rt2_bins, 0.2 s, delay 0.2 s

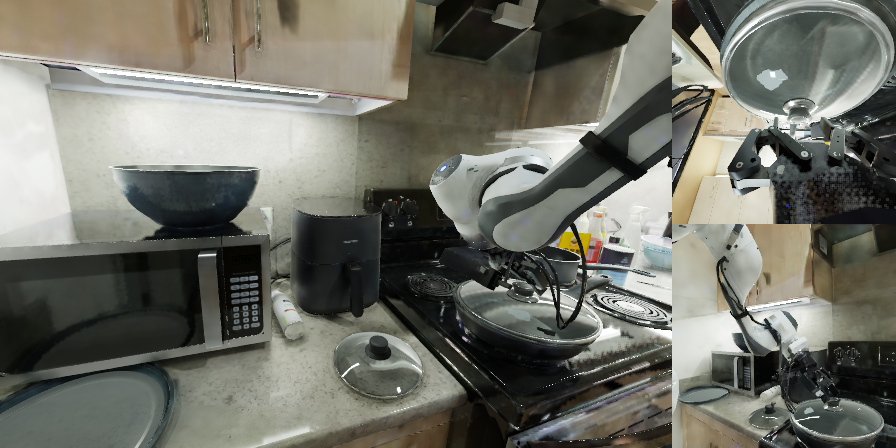R 484 -172 130, -11 -70 -71, 99 -13 -3, 75. Camera 158 442 386, 88 -41 -24, -41 -91 3

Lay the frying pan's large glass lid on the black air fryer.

0 128 128 124 128 127 128 39
